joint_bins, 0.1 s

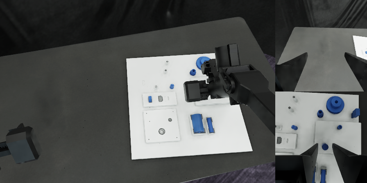R joints -7 107 76 -34 0 0, 433 -305 75, 41 -5 -91, -13 -99 0, 32. L joints -1 71 75 -44 0 -1, 357 241 291, 77 -2 -64, -1 -100 2, 86. Camera 152 -6 749, 44 -10 -89, -25 -97 -1

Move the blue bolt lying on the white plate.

128 130 125 133 128 128 94 128 128 128 128 128 128 255
